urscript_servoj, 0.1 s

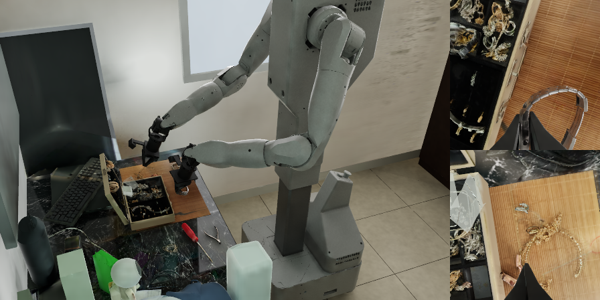R joints -25 -17 36 66 -70 -42 -47, 681 -162 90, 41 -8 -91, -18 -98 0, 0. L joints 33 29 -64 -77 -1 41 32, 587 44 87, 29 -27 -92, -94 -28 -21, 9. Torso joints -123. Base. Camera 900 1523 1304, -28 -78 -56, -94 33 0
servoj([-0.4367, -0.2911, 0.6204, 1.1447, -1.2203, -0.7255, -0.8227]) # right
rq_move(255) # right
servoj([0.5732, 0.5081, -1.1173, -1.3505, -0.0100, 0.7106, 0.5605]) # left
rq_move(229) # left
set_torso([-0.123])
set_base([0.000, 0.000, 0.0000])

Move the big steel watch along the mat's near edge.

servoj([-0.4372, -0.2928, 0.6221, 1.1447, -1.2209, -0.7269, -0.8232]) # right
rq_move(142) # right
servoj([0.5732, 0.5102, -1.1172, -1.3543, -0.0095, 0.7106, 0.5605]) # left
rq_move(255) # left
set_base([0.000, 0.000, -0.0002])
